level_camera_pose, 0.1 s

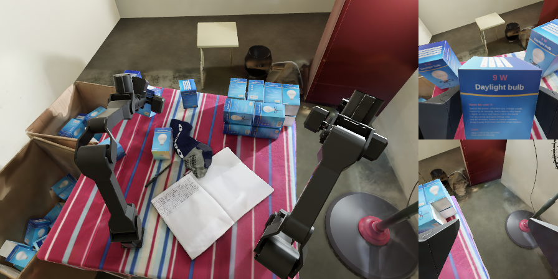R 357 564 415, 46 64 62, 80 1 -60, 86. L -267 728 723, 18 56 81, 94 15 -30, 65. Camera 857, -2 82 57, 100 3 0
R589641354546564562580501440086 L433682431518556581594515470065

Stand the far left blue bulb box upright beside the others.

L433682431518556581594515469063
